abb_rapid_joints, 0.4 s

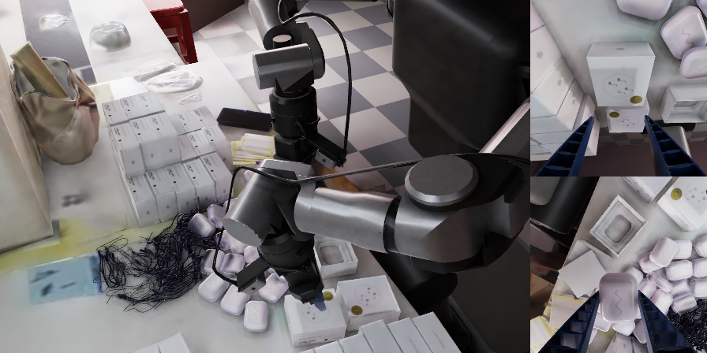R joints -79 -53 76 -117 96 -75 49, 283 -69 168, -8 12 -99, 83 56 0, 46. L joints -76 42 -77 -76 -83 -88 -130, 325 153 115, -34 5 -94, -14 -99 0, 62. Camera 583 626 871, -23 -71 -67, -95 31 0
T_ROB_R: MoveAbsJ [-79.5,-53.3,76.3,-117.1,96.0,-75.0,49.0], vmax, fine, tool0;
T_ROB_R: g_MoveTo 46.2;
T_ROB_L: MoveAbsJ [-76.3,42.5,-77.2,-75.6,-83.4,-87.8,-130.5], vmax, fine, tool0;
T_ROB_L: g_MoveTo 62.2;

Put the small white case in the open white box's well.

T_ROB_R: MoveAbsJ [-77.6,-51.0,77.0,-118.0,100.2,-75.5,58.0], vmax, fine, tool0;
T_ROB_R: g_MoveTo 39.5;
T_ROB_L: g_MoveTo 62.0;
